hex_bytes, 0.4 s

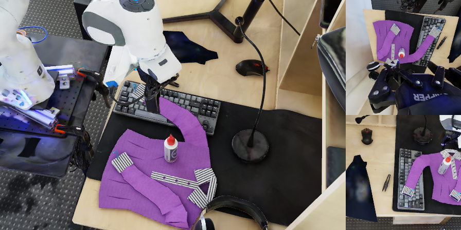R -34 848 582, 10 99 -2, 12 1 99, 88. Camera 1120, 0 85 53, 100 -1 0

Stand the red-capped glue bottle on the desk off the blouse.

78D6B0A647F98D6865000
